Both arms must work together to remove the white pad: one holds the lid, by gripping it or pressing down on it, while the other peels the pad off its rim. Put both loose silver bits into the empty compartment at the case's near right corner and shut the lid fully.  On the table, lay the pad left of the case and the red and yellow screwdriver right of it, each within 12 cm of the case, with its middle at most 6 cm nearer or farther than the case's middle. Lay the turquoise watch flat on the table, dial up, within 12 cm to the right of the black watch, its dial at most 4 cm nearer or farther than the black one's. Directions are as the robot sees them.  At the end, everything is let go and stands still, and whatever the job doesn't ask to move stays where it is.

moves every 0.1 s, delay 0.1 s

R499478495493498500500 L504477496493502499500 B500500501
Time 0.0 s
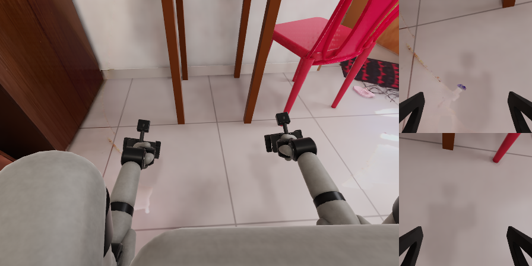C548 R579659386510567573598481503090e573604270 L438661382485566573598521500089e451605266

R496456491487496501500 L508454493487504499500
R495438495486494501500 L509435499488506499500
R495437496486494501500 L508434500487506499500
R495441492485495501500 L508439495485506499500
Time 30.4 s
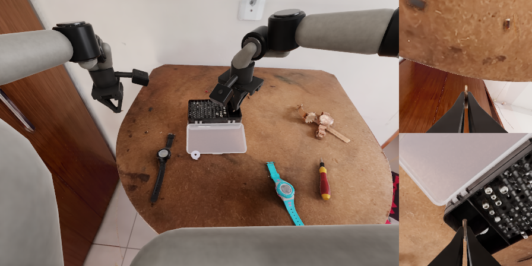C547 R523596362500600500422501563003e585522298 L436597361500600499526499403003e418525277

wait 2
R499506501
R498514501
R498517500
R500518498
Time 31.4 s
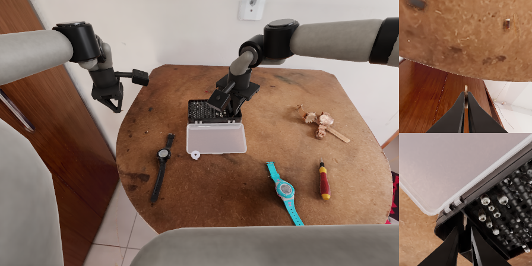C547 R522601363499600500422499563012e584524299 L436597361500600499526499403003e418525277

R502503498
R502503499
R502503499
R501502498 L515499500500504500500
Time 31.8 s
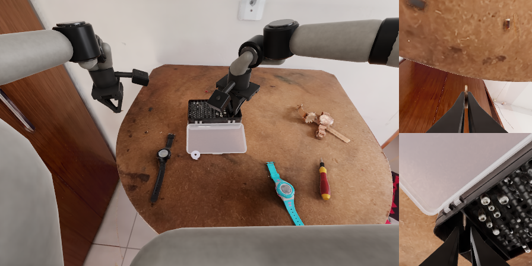C547 R522601363500600500422500563012e584524300 L436597361500600499526499403003e418525277

L530498499500508500500
L532497499500509499500
R502489498 L532498499500509500500
R503480497500499500500 L533498499500510501500
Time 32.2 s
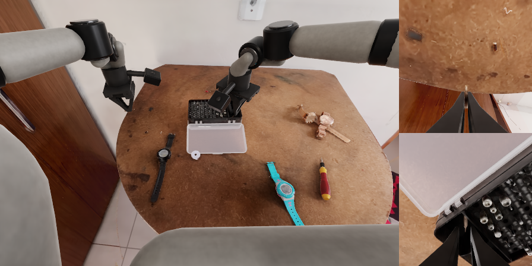C547 R522602362500600500422500562012e584524299 L445596361500600499517499402003e420525279

R504472497 L540498499500511500500
R505477500 L530498500500508499500
R511485490501498500508 L527498499500508500500
R519492478500496500508 L531499499500510501500
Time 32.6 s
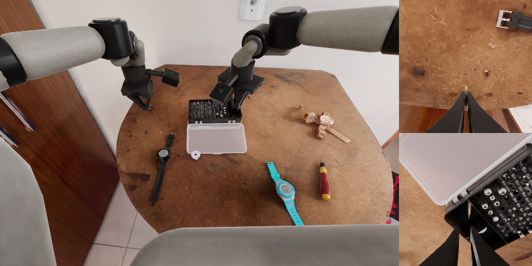C547 R524594360500600500420500561015e587520296 L458595362500600499505499400003e423525283

R525494474500495500505 L541498499500512500500
R519493486 L531498499500509499500
R518494485501498501508 L528498499500508500500
R519496479501496501507 L531498498500509501500e514496511
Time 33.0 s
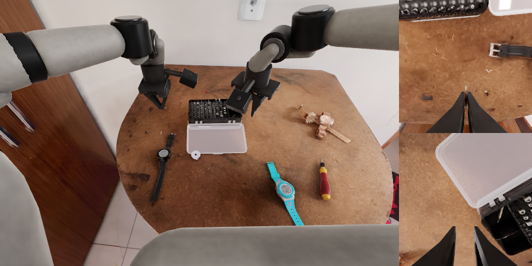C547 R532593351500600500417500556023e594516289 L470594362500600499493499400003e426525287

R524499473500495500500 L540498498500512500500e517495514
R518497485 L528497501500508499500
R517496485501498501507 L526497503501507500500
R519496480502496501507 L530499501500509500500
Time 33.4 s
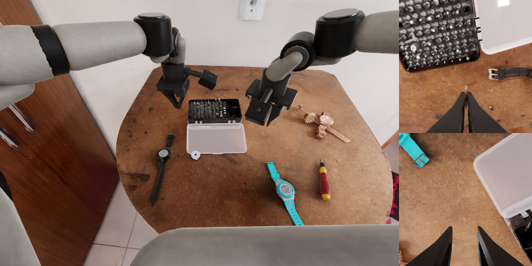C547 R539593343500600499414500551029e599512281 L483593362500600499481499402003e431525291

R525498474501495500505 L539498499500512500500
R518497485 L527499499500508500500
R517497485501498501507 L525499499500507500500
R519497479501496501507 L529499500500509501500e519494510
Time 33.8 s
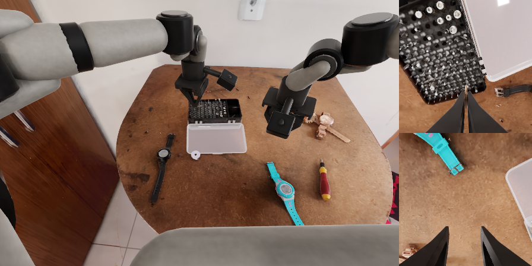C547 R546593335500600499412501547035e603510273 L494592361501600499469500405003e436525295

R524498473500496500500 L537499500500511501500e524493513
R517497484 L530497500501508500500
R516496484502497501500 L529497501501508499500
R520497479501495501500 L531498502500509499500
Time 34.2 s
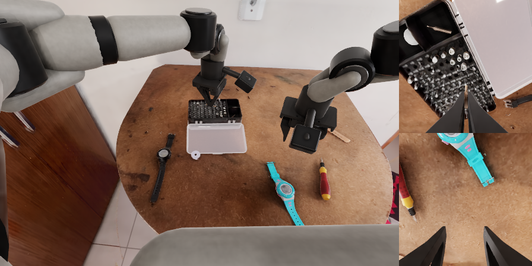C547 R554594326500600500409500541040e607507263 L507592361500600499457499410003e444524300

R525498473500496500500 L537498500500511500500
R516497485 L527498499500508500500e519495506
R514497483501498501500 L519502499500505500500e516493504
R517498480501496501500 L514503502501503500500
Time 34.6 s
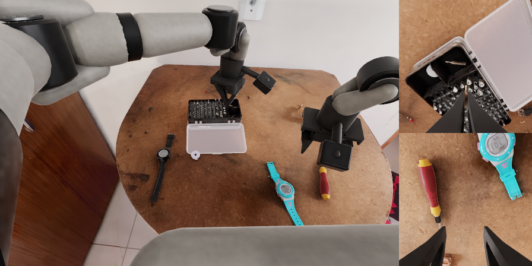C547 R562594318501600499407501537040e609506254 L517591361499600499448498415003e450525302

R520499478501497501500 L515504501501503499500
R515498485501498501500 L515504500501504499500
R509501489501498501500 L508506501
R507504492 L502508502
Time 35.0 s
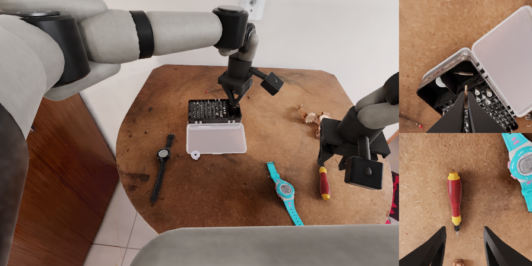C547 R569595310501600499405501532040e609505245 L522592361500600499444499417003e454524303

R505505492501498501500 L500509502e504497500
R503504494 L500509501e505496500
R502503495 L501504501
R500503497 L503499503
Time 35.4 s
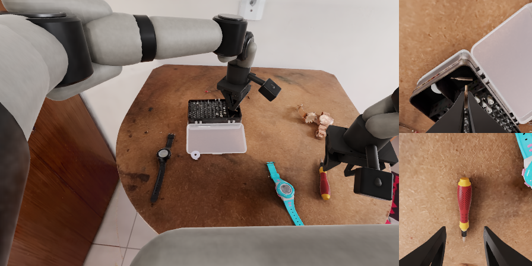C547 R571596308501600500405501531040e610505243 L521596361499600499444498417003e455524304

R499505498 L502500502
R498507499 L501501502
R498506500 L501501501
R498503501 L501501502
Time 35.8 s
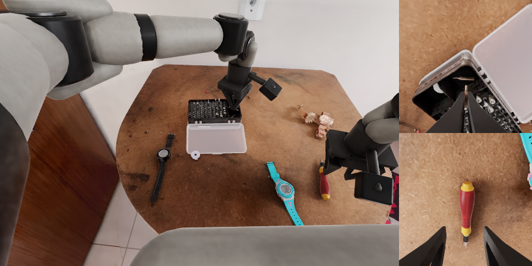C547 R572599307500600500405500530040e610505243 L522595362499600499444499417003e455524304

R498500501
hold
hold
hold
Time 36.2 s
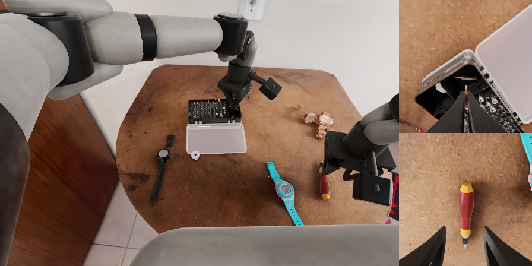C547 R571599307500600500405500530040e610506244 L522595362500600500444500417003e455524304

hold
hold
R500513500500501500495 L502508499
R500526501500501500495 L503516499
R499528498 L502519498
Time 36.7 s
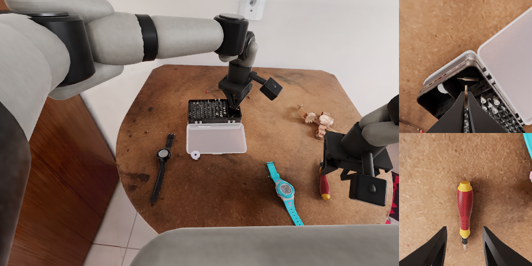C547 R571604308500600501405499531034e610506245 L523597362500600500444500417003e456525304

R500521500 L499517499
R500513501 L498508501500499501514
R500509500 L498503501500499501509
R501504500499501500495 L499500501500500501505
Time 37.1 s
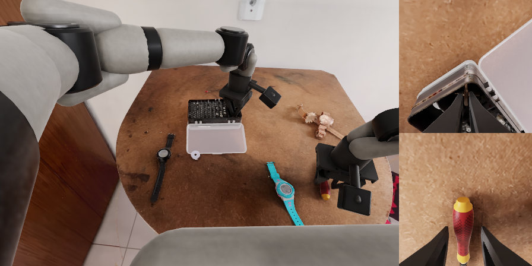C547 R571610308500600500405499531034e611508249 L523602362500600499444500417010e456527305

R502501501500501500495
R501500501500500499490 L498500501
R500500500500500500490
R501500500500500500490
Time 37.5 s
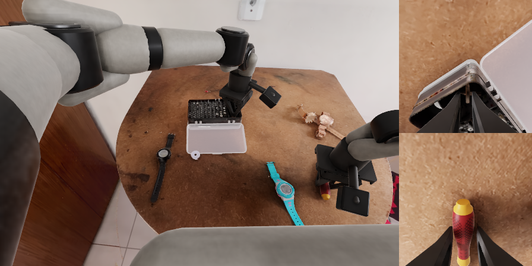C547 R571611308500600500405500532022e611509250 L523602362500600500444500417012e457527305

R501500500500500500491
R501500499499500500491
R500500499499500500495
R501500500500500499495
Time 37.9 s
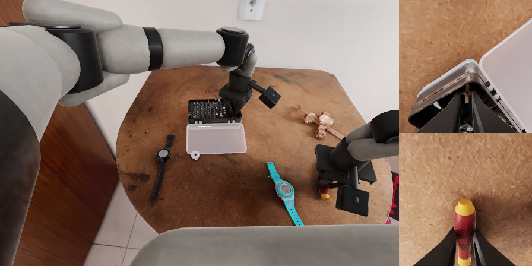C547 R571611308500600500405500532018e611509250 L523602362499600500444499417012e457527305

R501500500500500499495 L498485499
R500500499500500500505 L496470498
L486466494
L477471491
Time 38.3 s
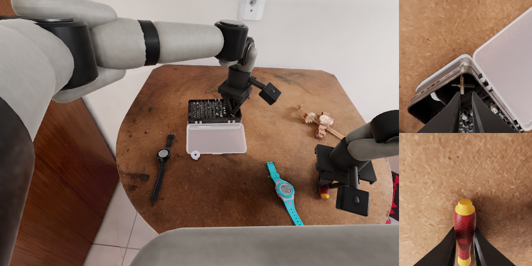C547 R571611308500600500405500532018e611509250 L521596361499600499444498417012e455525304

L472481490
L482490495
L495496497
L503498497
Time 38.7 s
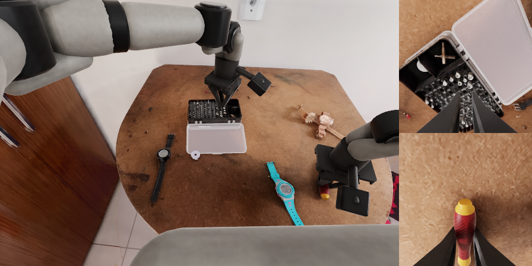C547 R571611308500600500405500532018e611509250 L513590359499600500445499416012e448519299

L503498497
R501490500 L502498498
R501482500
R500482501
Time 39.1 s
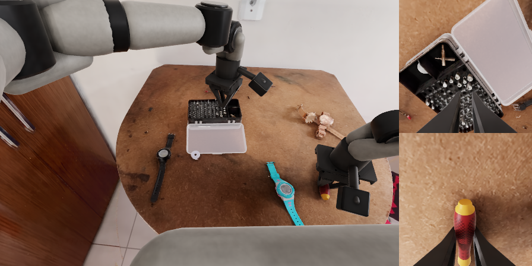C547 R571610307500600500405500532018e611508249 L514590358499600500444499417012e448519299

R499482504 Le502493498
R499483503 Le502493498
R500483504 L501498504
R500485503 L499498504
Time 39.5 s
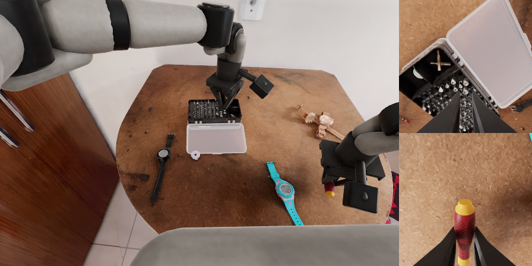C547 R571605307500600499405500532018e610507246 L514590357499600498443498418012e449518299

R500486503 L499500503
R499486503 L499500502
R499486504
R499487503
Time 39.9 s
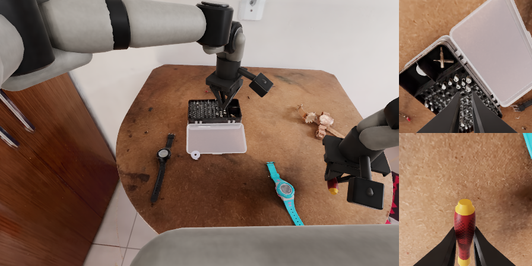C547 R571602307500600499405500532018e610506245 L514590358499600499444499417012e449518299

R500490503
R499492503
R499493503
R499494503
